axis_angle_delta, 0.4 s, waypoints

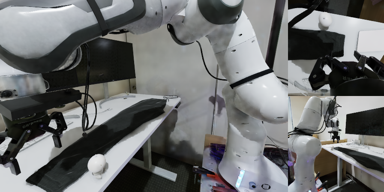R 505 436 80, -1 0 -100, -15 99 0, 88. Camera 133 525 300, 48 -84 -24, -87 -48 -4

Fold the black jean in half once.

position: 0.0 0.6 -1.7; rotation: 0.00 -0.99 0.17 0.4; gripper: 4.8
